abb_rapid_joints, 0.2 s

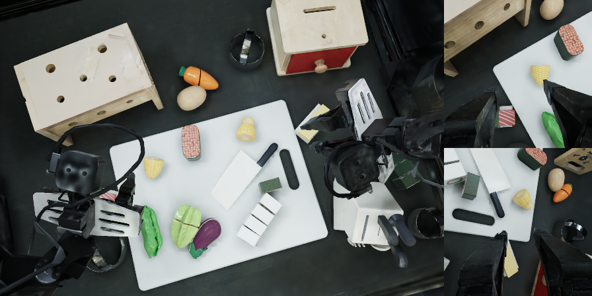R joints 28 -25 57 -53 43 42, -19 -176 135, 29 60 -74, 85 19 49, 29. L joints -24 -2 40 49 61 -116, 11 149 113, 60 -31 -74, -46 -89 -1, 52. Camera -115 -7 725, 19 -4 -98, -28 -96 -1
T_ROB_R: MoveAbsJ [27.6,-24.7,56.6,-52.7,42.8,42.2], vmax, fine, tool0;
T_ROB_R: g_MoveTo 28.7;
T_ROB_L: MoveAbsJ [-24.5,-2.1,39.6,49.4,60.8,-116.0], vmax, fine, tool0;
T_ROB_L: g_MoveTo 52.0;

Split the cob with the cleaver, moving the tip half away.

T_ROB_R: MoveAbsJ [27.8,-24.6,57.1,-52.3,42.5,41.4], vmax, fine, tool0;
T_ROB_R: g_MoveTo 30.0;
T_ROB_L: g_MoveTo 52.3;
